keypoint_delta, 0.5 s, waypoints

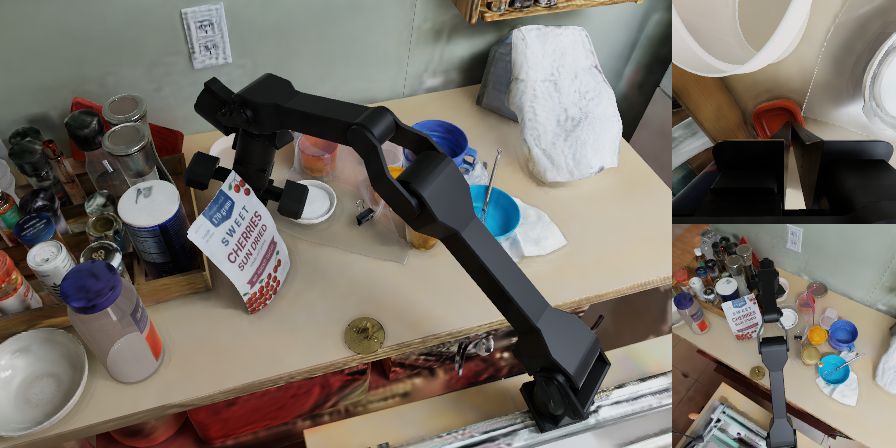R -156 687 587, -27 96 -2, 95 27 -16, 0. Camera 712, 0 77 64, 100 0 0

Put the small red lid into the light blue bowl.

R518505491514501467514499469
